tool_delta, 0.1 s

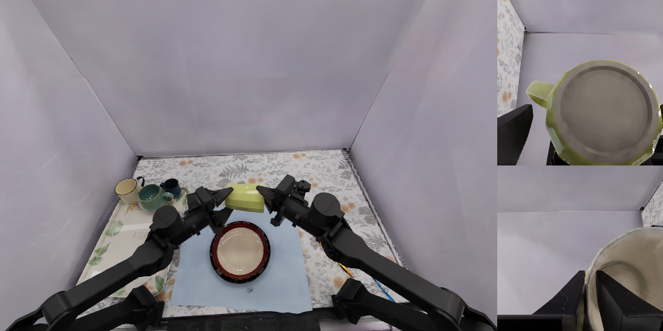R 24 482 325, -79 0 61, 1 100 0, 6. L -62 523 322, 79 -1 61, -2 -100 1, 86. Camera 797, -1 75 66, 100 2 0

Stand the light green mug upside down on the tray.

R500500500500500500494 L500501504500500500499
